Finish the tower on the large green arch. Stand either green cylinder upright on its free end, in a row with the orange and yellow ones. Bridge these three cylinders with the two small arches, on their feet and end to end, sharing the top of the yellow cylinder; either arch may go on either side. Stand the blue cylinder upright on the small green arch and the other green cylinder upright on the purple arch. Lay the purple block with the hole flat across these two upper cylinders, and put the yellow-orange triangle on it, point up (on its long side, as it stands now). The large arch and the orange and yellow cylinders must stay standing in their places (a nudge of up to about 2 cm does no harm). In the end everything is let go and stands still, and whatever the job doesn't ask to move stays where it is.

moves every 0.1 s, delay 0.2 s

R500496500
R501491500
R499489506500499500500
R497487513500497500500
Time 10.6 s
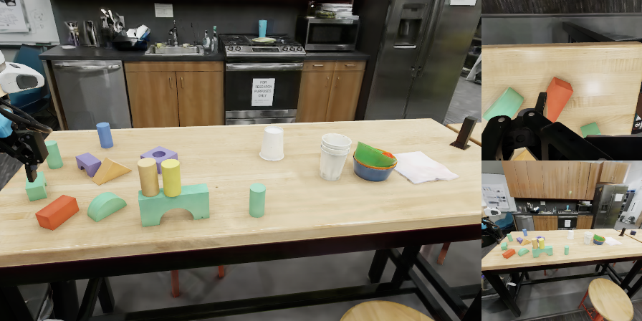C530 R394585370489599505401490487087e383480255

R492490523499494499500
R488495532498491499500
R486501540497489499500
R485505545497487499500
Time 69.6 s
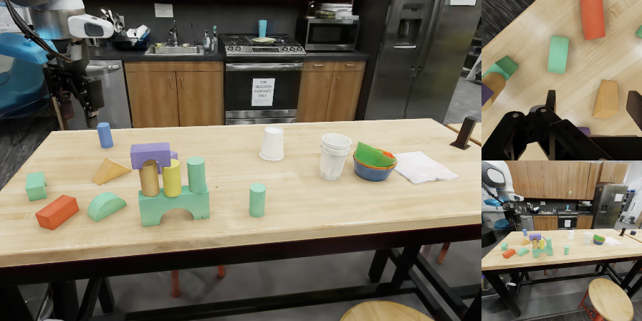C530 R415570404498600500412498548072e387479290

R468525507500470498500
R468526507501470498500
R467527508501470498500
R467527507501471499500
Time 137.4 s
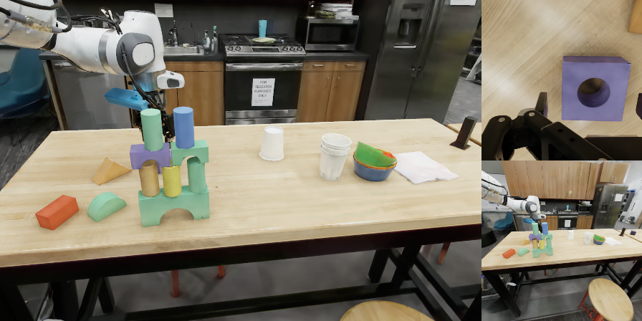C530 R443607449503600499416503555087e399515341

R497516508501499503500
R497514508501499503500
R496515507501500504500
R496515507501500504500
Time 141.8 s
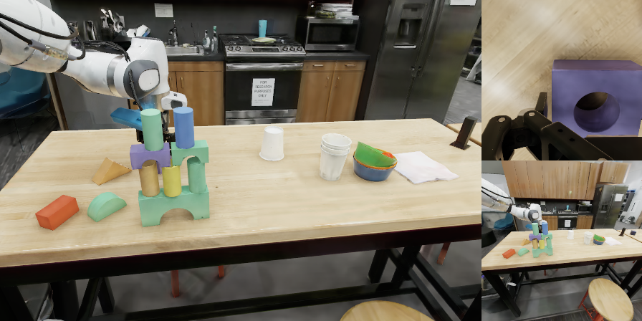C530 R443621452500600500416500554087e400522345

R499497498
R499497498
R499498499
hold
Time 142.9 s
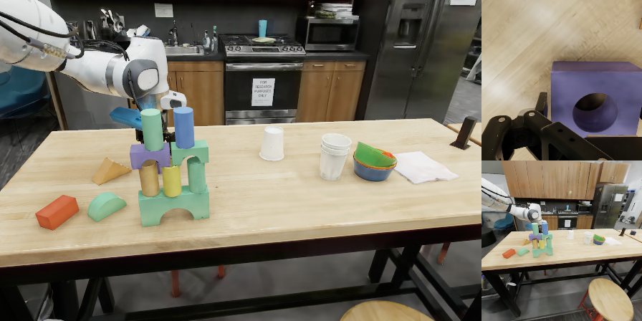C530 R442620451500600500416500555087e400521345

R501500500500500500460
R501500500500500500460
R501500500500500500460
R501500500500500500460
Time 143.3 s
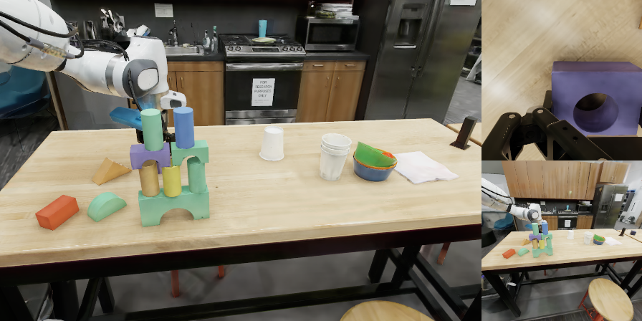C530 R442620452500600500416500555076e400521345

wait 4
R501494500
R501488500
R501475499
R501464497
R502450491499504500490
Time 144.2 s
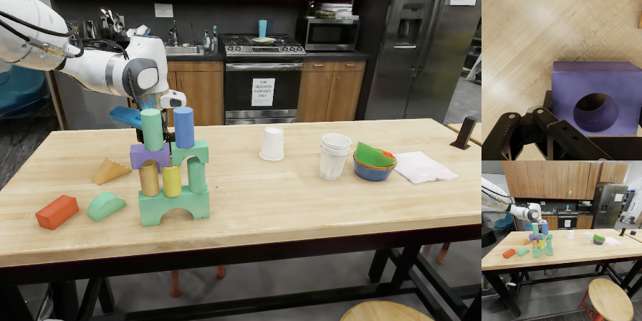C530 R442619452500600500416500555076e400520344

R504441487498507500490
R505434481498511500490
R506432476497514500490
R507432472497516500490
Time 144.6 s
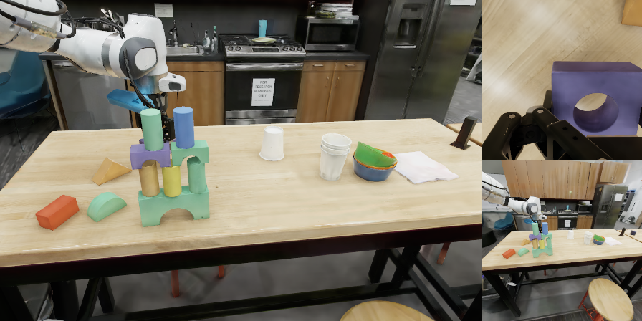C530 R443606451500600502419499558076e400515341

R507434468497517500490
R507437465498518500490
R507440462498519500490
R508442458498519500490
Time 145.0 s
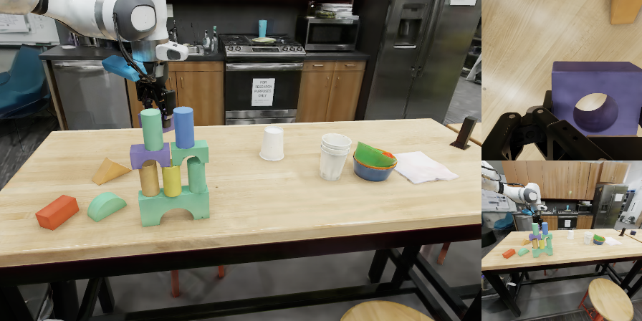C530 R447585445500600502429499571076e399506334

R508444455497520500490
R509446452497520500490
R510448451497519500490
R511453450497517499490
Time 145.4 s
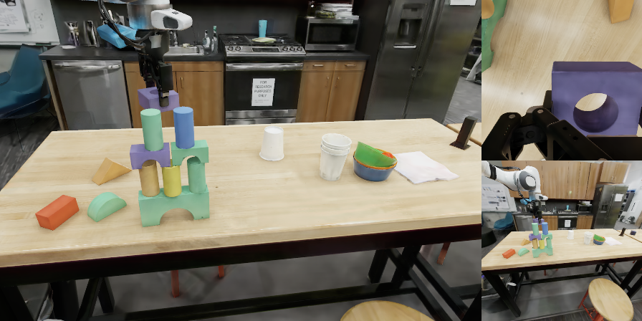C530 R450566435499600502445498584076e398498326

R511458451497516499490
R511465453497514499490
R510471455497512499490
R511477455497511499490
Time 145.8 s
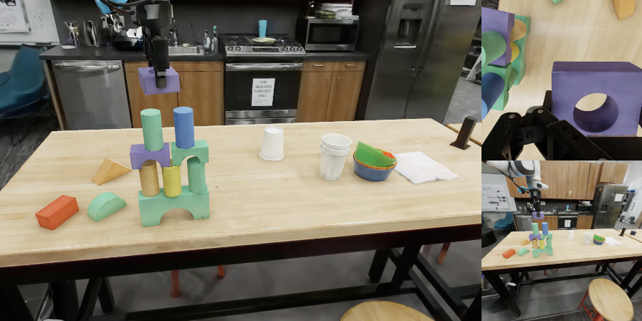C530 R455551422499600502461498592076e397491317

R512481454497510499490
R512486455497507499490
R511490457498505499490
R510497461498503499490
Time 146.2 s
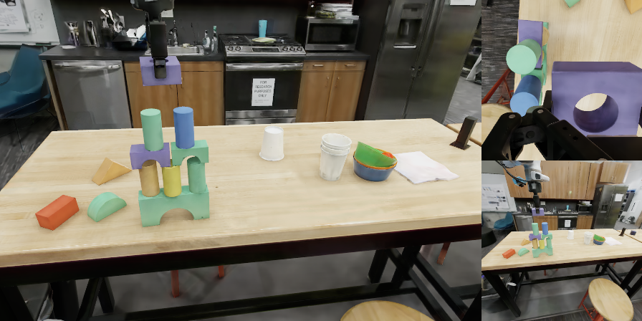C530 R459544410499600502472498596076e396486309

R509501465498502499490
R508506471
R508508478
R507507486
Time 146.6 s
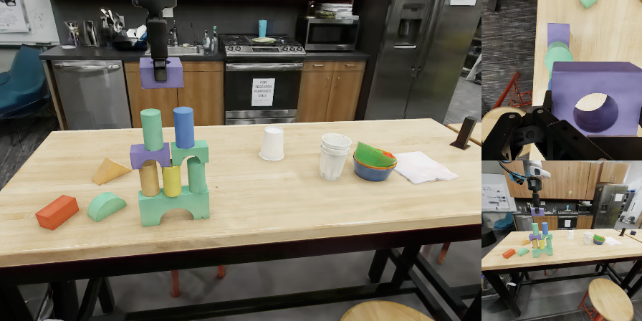C530 R462543400498600500476499597076e395483301

R507507490
R508506492500499497490
R508505493500498497490
R508505494500498497490
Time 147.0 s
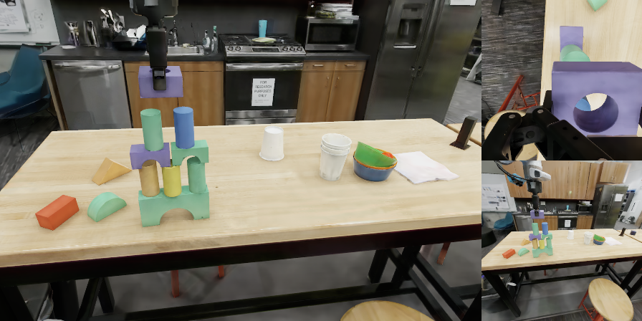C530 R462546395498600500477500597076e395482298

R508505494500498497490
R508504495500498497490
R508504496500498497490
R508504497500498497490
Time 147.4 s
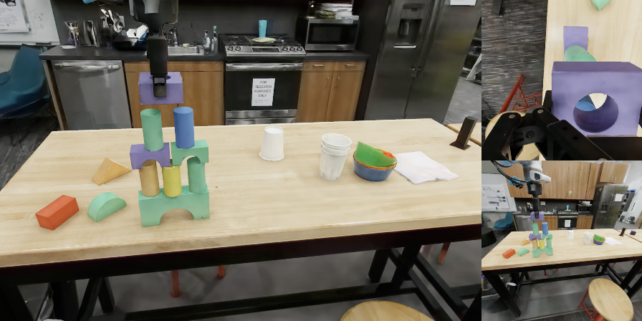C530 R462548394498600500477500597076e394482297

R508502498500498497490
R508500498500498497490
R508498499500498497490
R508496499500498497490
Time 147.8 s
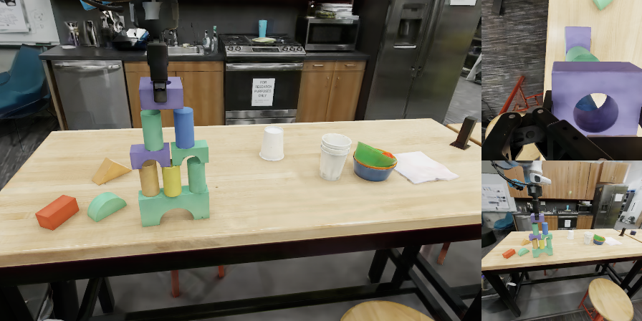C530 R463550393498600499477500597076e394482296

R508496499500498497490
R508496499500498497490
R507497499
R504498500
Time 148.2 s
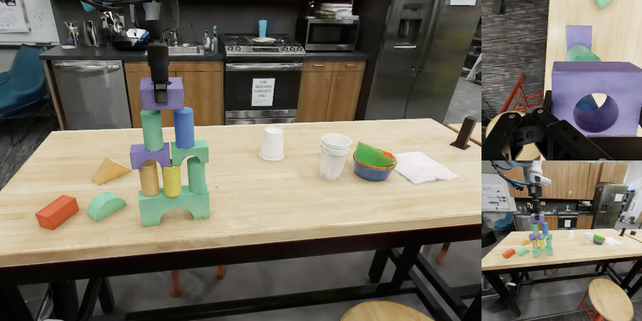C530 R463550393499600499477500597076e394482296

R502499501
hold
hold
hold
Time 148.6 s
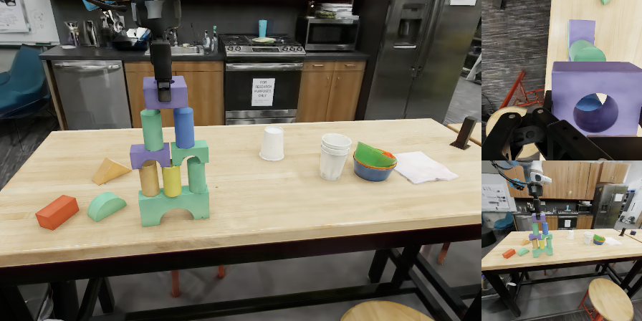C530 R465549393500600500476500597076e394482296

R500501501
R500502501
R500504501
R500507502
R499509501
R499512501
R499512501
R500512501
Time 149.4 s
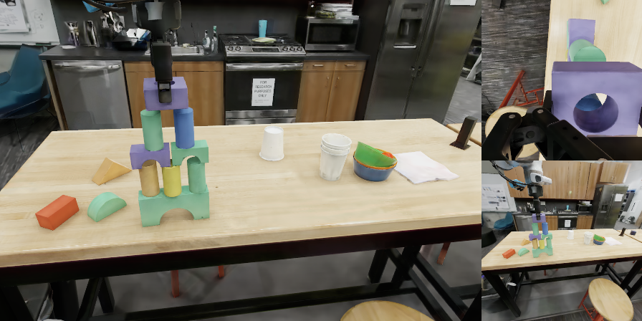C530 R465550393500600500476500597076e394482296

R500509501
R500507501
R500505501
R500504501
